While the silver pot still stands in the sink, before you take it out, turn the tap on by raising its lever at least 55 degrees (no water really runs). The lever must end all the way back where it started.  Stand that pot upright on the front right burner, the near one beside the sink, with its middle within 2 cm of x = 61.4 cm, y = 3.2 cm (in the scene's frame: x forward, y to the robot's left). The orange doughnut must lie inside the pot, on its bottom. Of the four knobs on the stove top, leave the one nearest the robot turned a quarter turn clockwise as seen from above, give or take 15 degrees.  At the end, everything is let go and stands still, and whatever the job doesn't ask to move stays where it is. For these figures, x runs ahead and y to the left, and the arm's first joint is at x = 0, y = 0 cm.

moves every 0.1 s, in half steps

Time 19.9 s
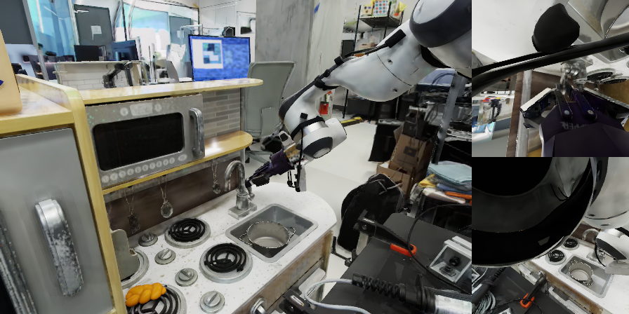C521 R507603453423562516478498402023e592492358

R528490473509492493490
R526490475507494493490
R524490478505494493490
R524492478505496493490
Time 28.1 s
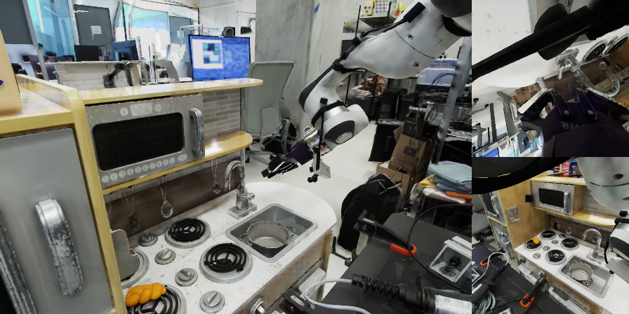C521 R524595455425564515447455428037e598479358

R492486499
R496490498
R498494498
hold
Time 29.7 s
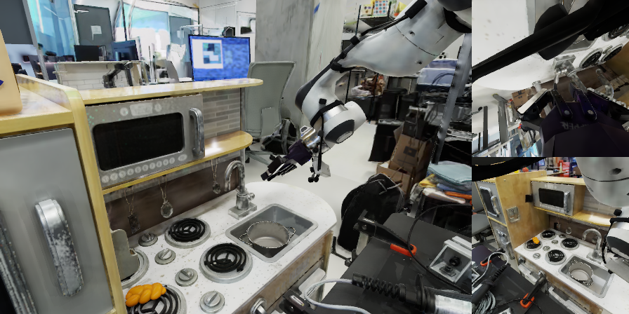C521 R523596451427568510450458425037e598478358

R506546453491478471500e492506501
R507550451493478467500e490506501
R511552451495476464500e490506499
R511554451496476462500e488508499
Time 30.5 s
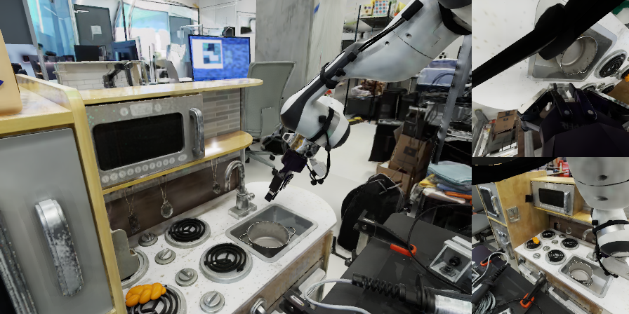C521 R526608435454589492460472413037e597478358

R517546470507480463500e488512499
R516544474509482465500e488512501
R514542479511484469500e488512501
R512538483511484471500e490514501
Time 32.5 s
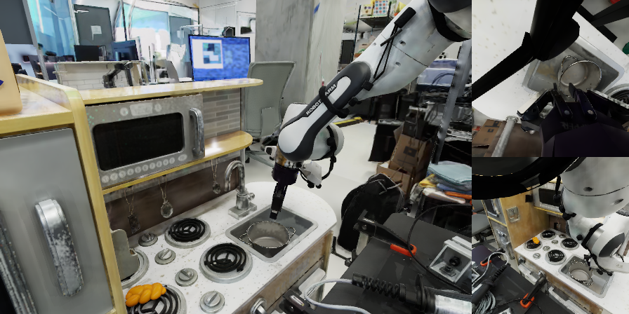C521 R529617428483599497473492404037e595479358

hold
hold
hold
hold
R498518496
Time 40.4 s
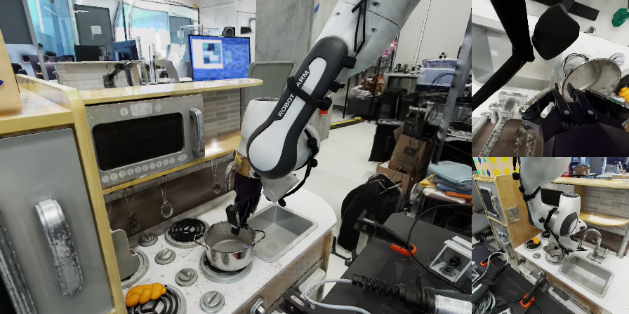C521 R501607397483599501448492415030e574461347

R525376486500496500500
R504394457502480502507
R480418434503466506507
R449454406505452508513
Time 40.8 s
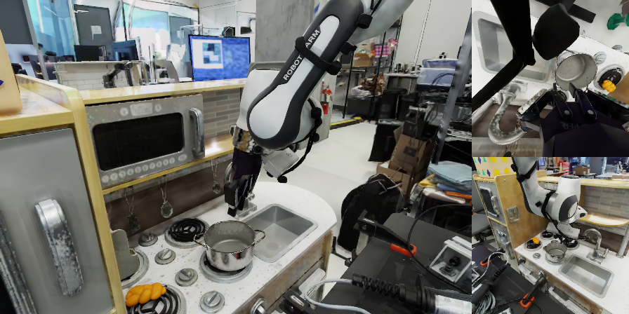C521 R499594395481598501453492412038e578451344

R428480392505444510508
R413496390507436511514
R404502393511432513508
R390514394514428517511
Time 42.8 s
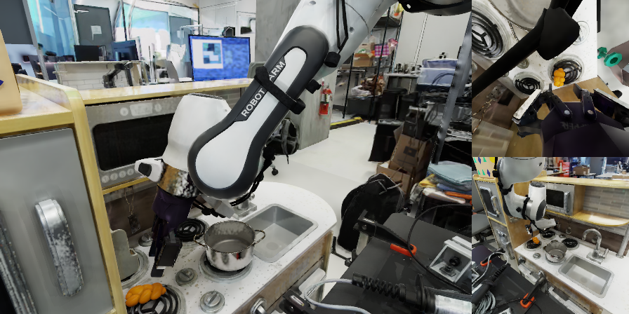C521 R459600354469594488537500407058e565466344

R496500500
hold
R500496500
R502496500
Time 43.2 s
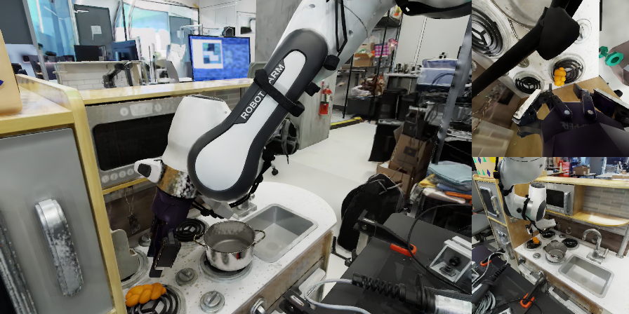C521 R458600354468594488537501407058e564467344

R504498500
R504498500
R504498500
R504498500
R504498500
R504498500
R504498500
R504498500
R504498500
R504498500
R504498500
R504498500
R496522496
R487546491
R479572488
R466594485
R463588489
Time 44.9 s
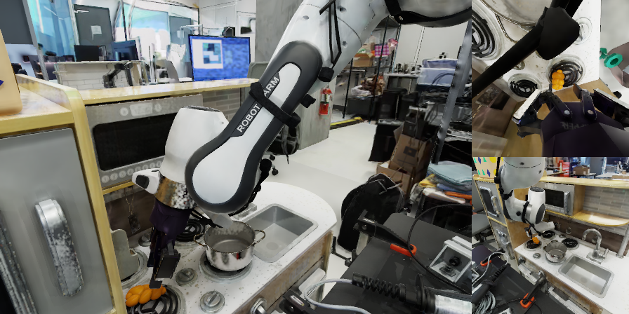C521 R458606351470595487538499408058e562470344

R461574496
R466556503
R473544509
R477536512
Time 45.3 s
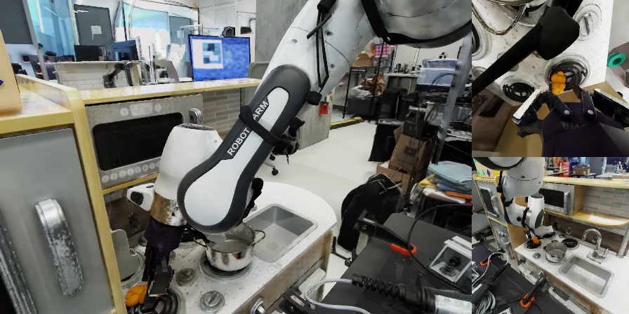C521 R455613350470594487538499407058e559477343

R479534510
R481530508
R482526506
R484522505
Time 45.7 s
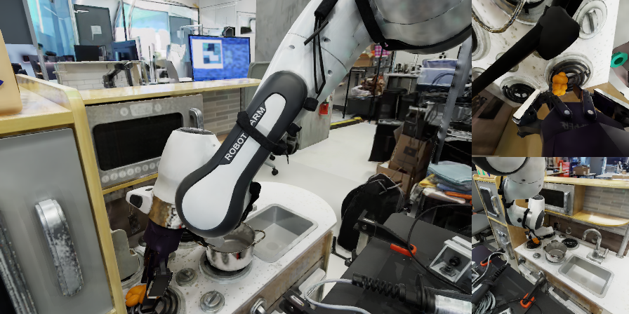C521 R454614350470594487537499407058e558479343

R486520505
R489518507
R488518505
R492514503
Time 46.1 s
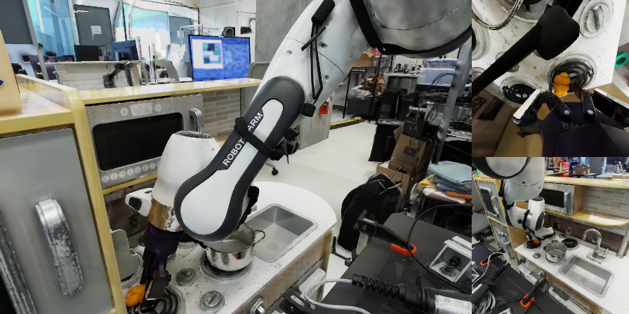C521 R453616351469594488537500407058e557480343

R494508503
hold
hold
R502494500
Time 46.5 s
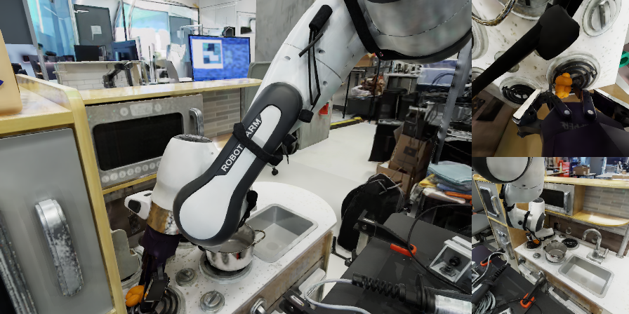C521 R453617351468594488537501407058e557482342

R502496498
R504496498
R504496498
R504496498
R504496498
R504496498
R504496498
R504496498
R504496498
R504496498
R504496498
R504496498
R504496498
R504496498
hold
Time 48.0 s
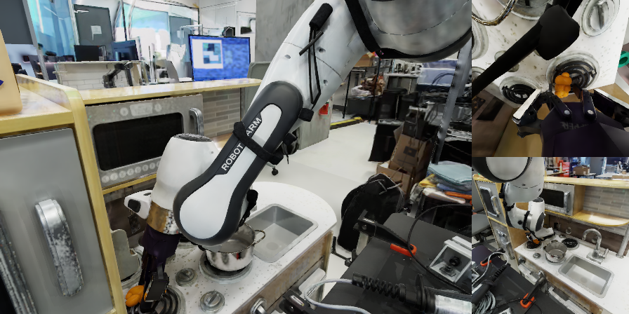C521 R453617351469594488537501407058e557481342

hold
hold
hold
hold
hold
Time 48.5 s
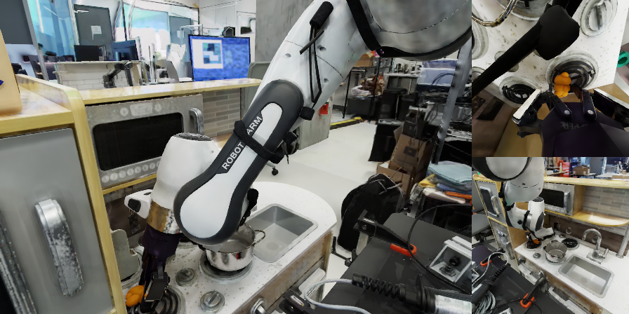C521 R453616351469594488537500407058e557481342

hold
hold
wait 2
R498500500500500500460
R498500500500500500460
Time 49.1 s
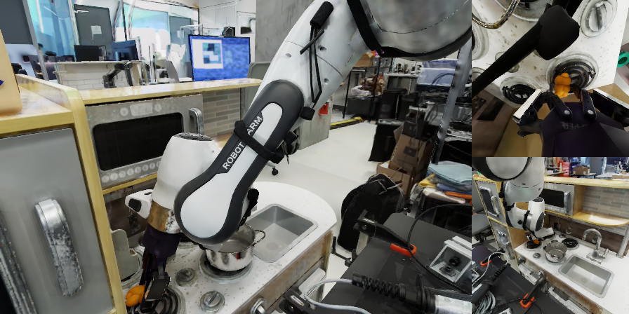C521 R453616351469594488537500407056e557481342

R498500500500500500460
R498500500500500500460
R498502500500500500461
R498502500500500500461
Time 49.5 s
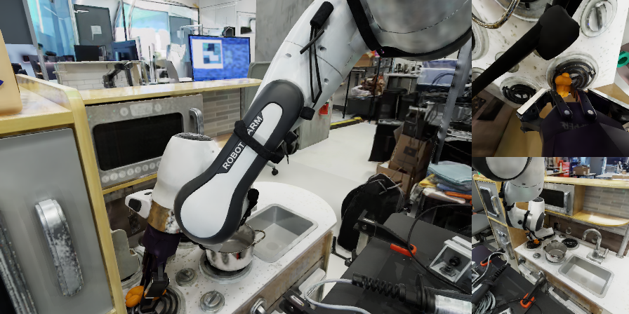C521 R453616351469594488537500407040e557481342

R498502500500500500461
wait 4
R508470503
R519440508
R535396513
R554360517500502500490
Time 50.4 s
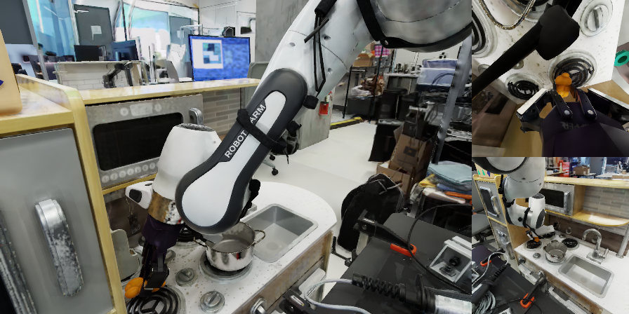C521 R453610353467594488537501407040e559476343

R585354532500524496490
R615362546499546490490
R636402560499574486490
R645434567499596484490
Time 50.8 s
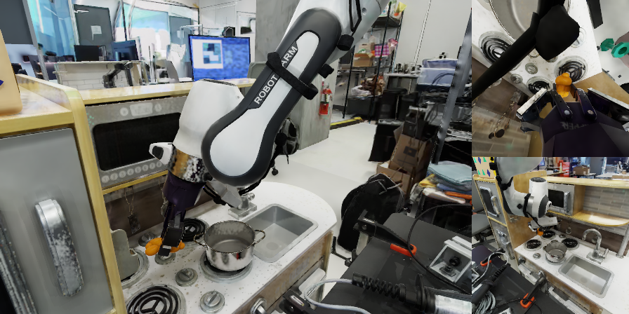C521 R465593362468595496514500401040e567458342

R644460575496608480490
R634472580494614478490
R618474581490612477490
R608476582488610477490
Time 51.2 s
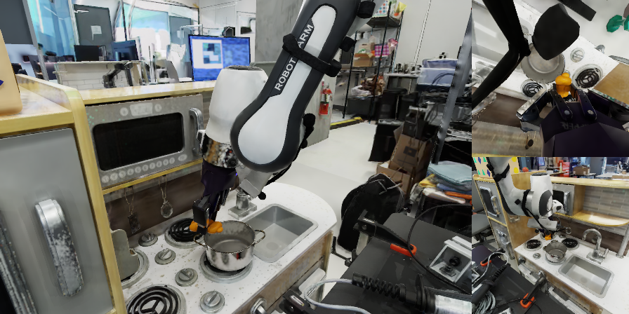C521 R485590376480598508459499409040e566446334

R589496566488592479490
R571514552490574481490
R539540527493546487490
R513560509493526493490
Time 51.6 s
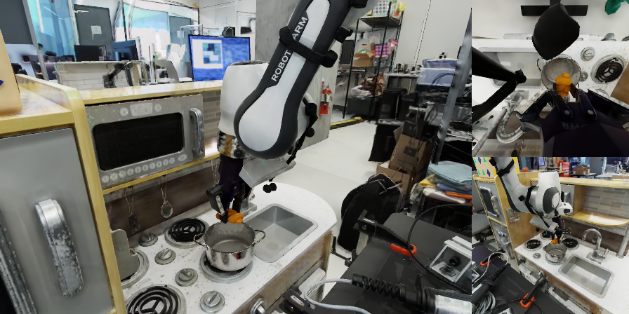C521 R497591384491599509431500428040e565444332

R496576500496512496490
R488588499496506496490
R484594503
R480596506
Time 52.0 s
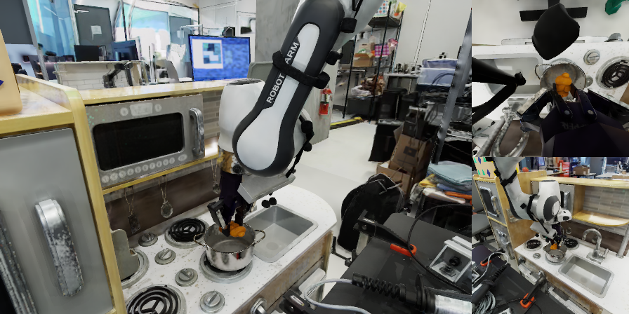C521 R498600383494600507428501430040e562450333

R481590508
R481582510
R483566510
R483554510
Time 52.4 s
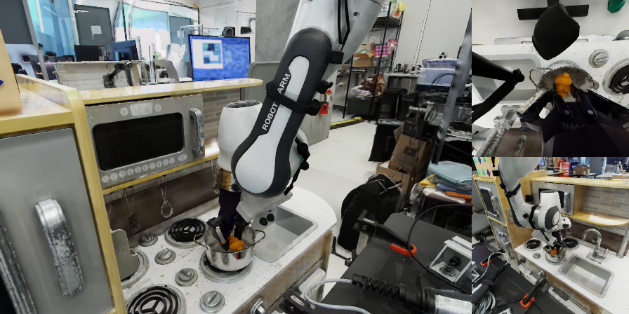C521 R497610383494600507428500430040e559457335

R485538509
R485526509
R487520507
R489516507
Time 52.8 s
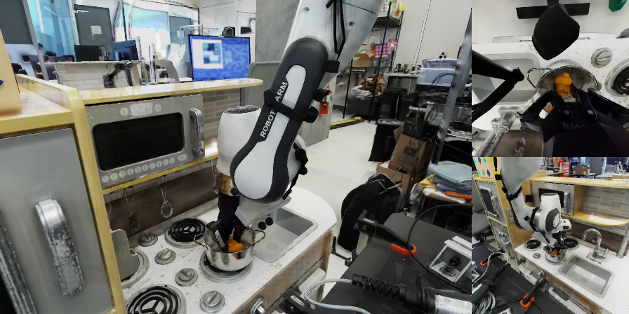C521 R497612383494600507428500430040e558459336

R488516505
R490516505
R490516503
R492512503
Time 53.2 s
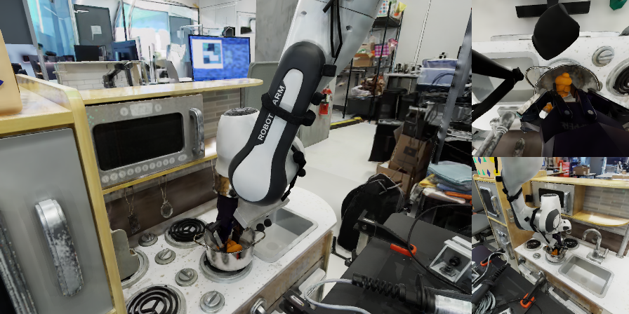C521 R496613384493600508428501431040e557461336

R496508502
hold
hold
R502496500
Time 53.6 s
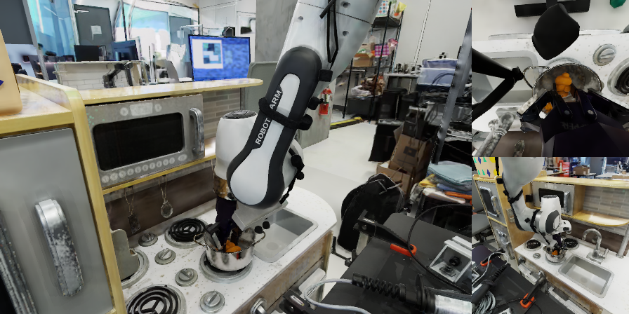C521 R495614384493599508428500431040e556462336

R502496498
R502496498
R502496498
R502496498
R502496498
R502496498
R502496498
R502496498
R502496498
R502496498
R502496498
R502496498
R502496498
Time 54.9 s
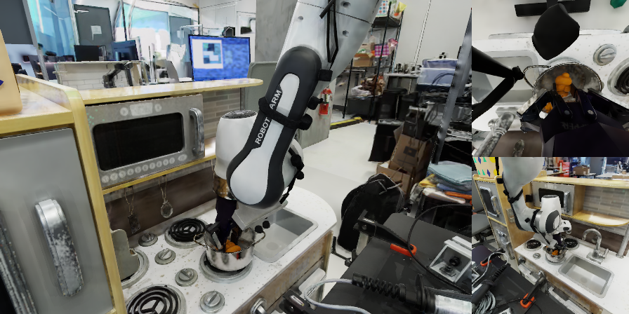C521 R495614384493599508428500431040e556462336

R502498498500500500514
R504498496500500500511
R504500496500500500511
R504500496500500500505
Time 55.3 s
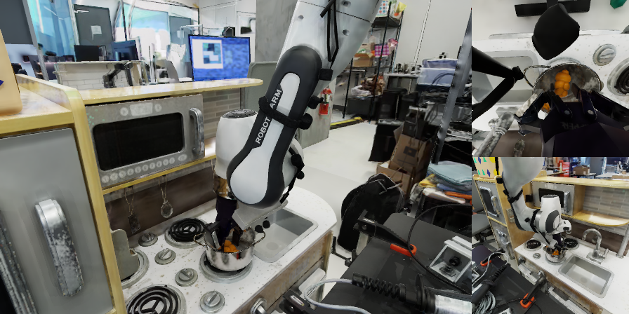C521 R495614384493599508428500431051e556462336

hold
hold
hold
hold
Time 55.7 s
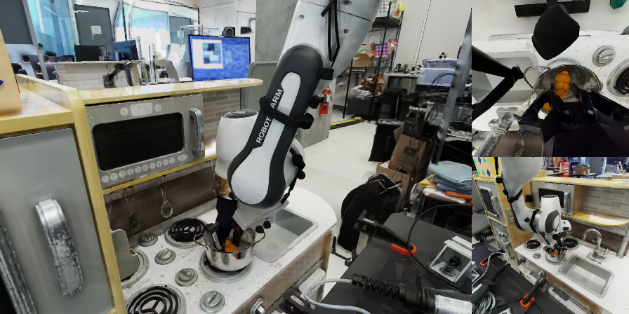C521 R495614384493599508428500431050e556461336

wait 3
R502466500
R502432500
R503398494
R506376483498502498500
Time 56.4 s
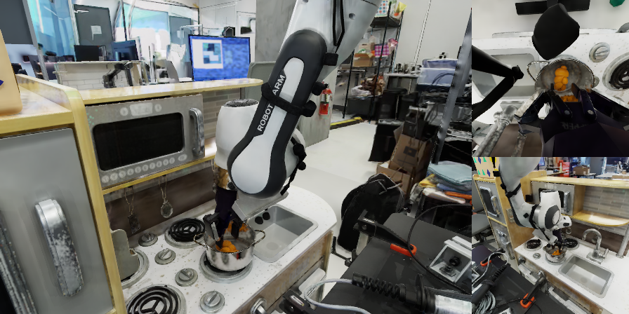C521 R494608385492599509428500431050e557457335

R500398440491508495500
R495426402489514491500
R482460355485522489500
R471486324485526487500
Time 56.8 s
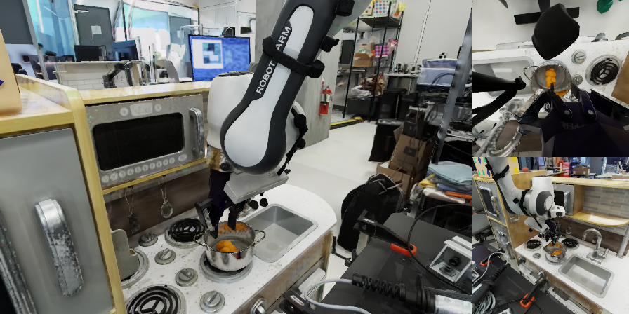C521 R492595372494600506424499435050e559445327

R470510334485526487500
R475524360489524487500
R489556421493518491500
R499586470495512492500
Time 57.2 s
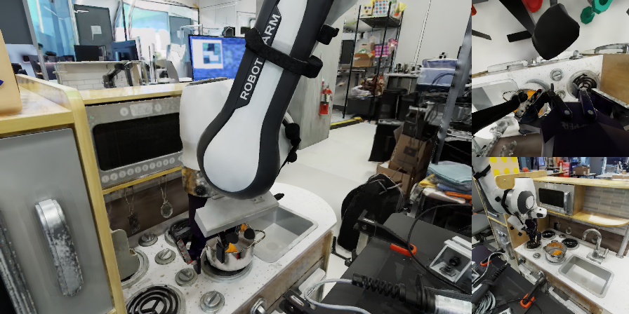C521 R487597352498600501419499442050e554443320

R507610505497508494500
R500628522500506496500
R488618523
R480602518
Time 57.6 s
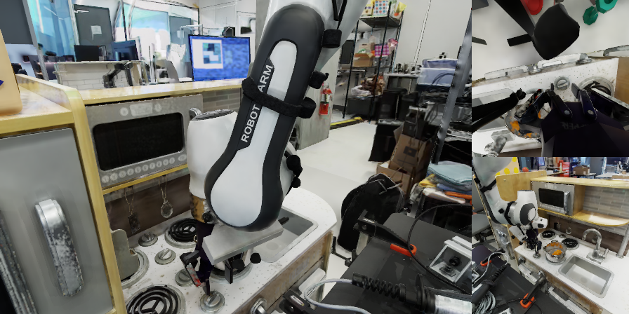C521 R491610351501600499417500444050e549452322

R475578514
R473558513
R475540512
R477528512
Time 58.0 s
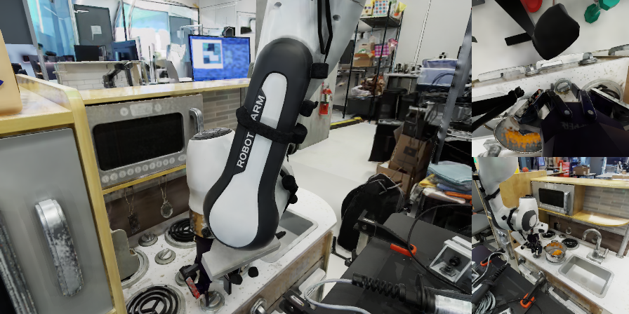C521 R490618351501600499417500444050e546458324

R481522512
R483520512
R487518509
R490516505
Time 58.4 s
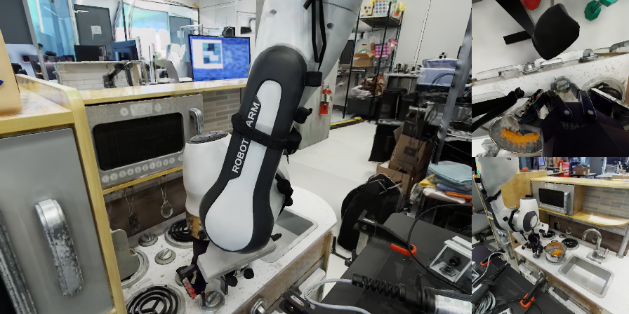C521 R488619352500600500417500444050e545460324

R496510502
hold
hold
R504494502
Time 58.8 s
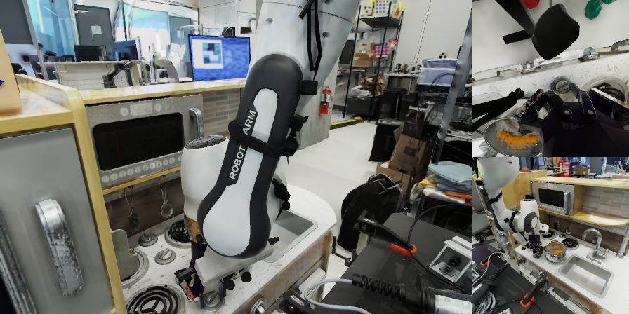C521 R488621353500600500417500445050e545462324

R504494500
R504494500
R504494498
R504494498
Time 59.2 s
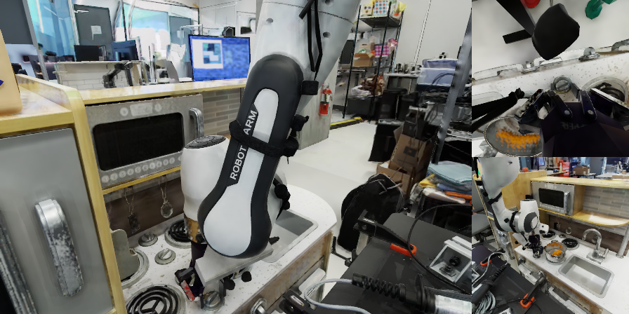C521 R488621353500600501417501444050e545462324

R504494498
R504494498
R504494498
R504494498
R504494498
R504496498
R506496497
R506498497
R506498497
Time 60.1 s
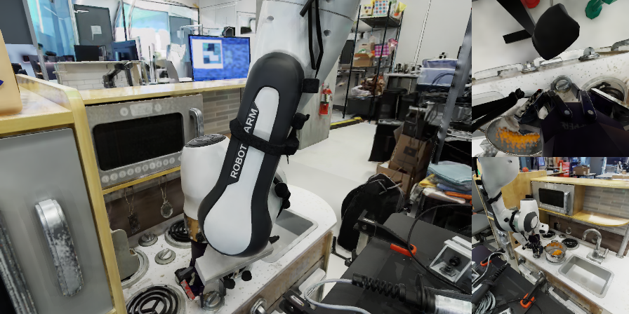C521 R488620353500600501417501444050e545462324

hold
hold
hold
hold
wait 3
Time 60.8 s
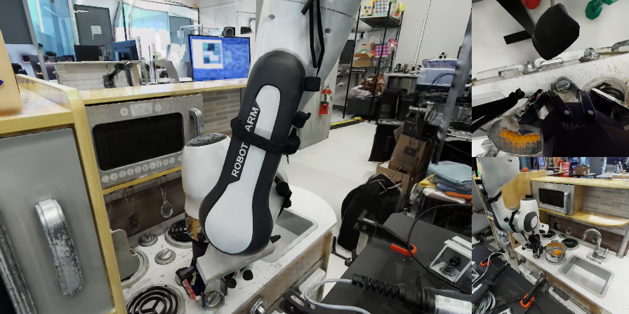C521 R488620353501600500417501445050e545461324

R498500498500500502460
R498500498500500502460
R498500498500500502460
R498500500500500502462
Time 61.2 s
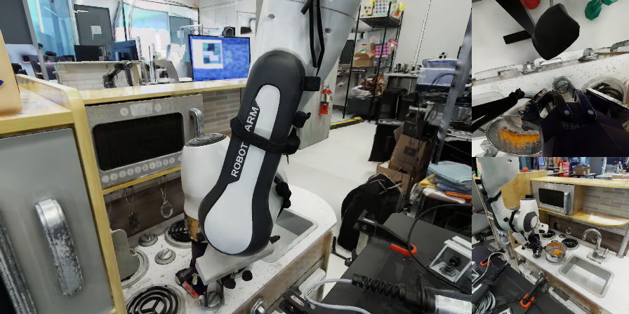C521 R488620352500600500417500444034e545461324

R500502502500500500466
R500502502500500500466
R500502502500500500466
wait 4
R500502502500518500490
R500502502500536500490
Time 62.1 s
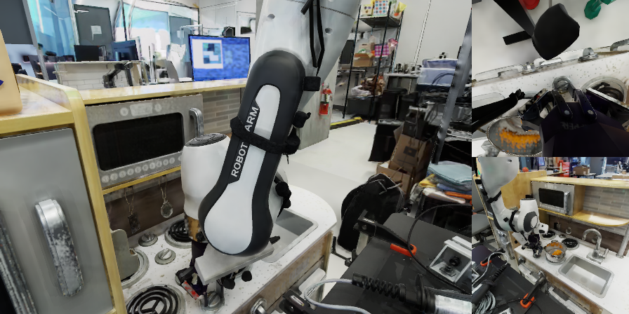C521 R488620352500600500416500446034e545461324

R500502502500574500490
R500502502500606500490
R502502502500630500490
R502502502502642498490
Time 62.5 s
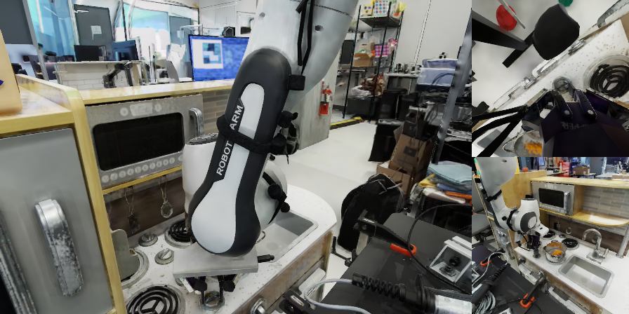C521 R488620352500600499400500496034e543461321

R502502502504646498490
R502502502504646498490
R504502502504628498490
R504502502502610498490
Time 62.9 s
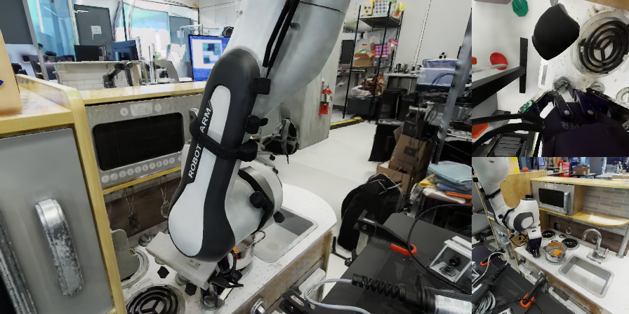C521 R487620352499600499417500556034e539461314

R504502502502580496490
R506502501500560496490
R506502501500536496490
R506502501500520496490
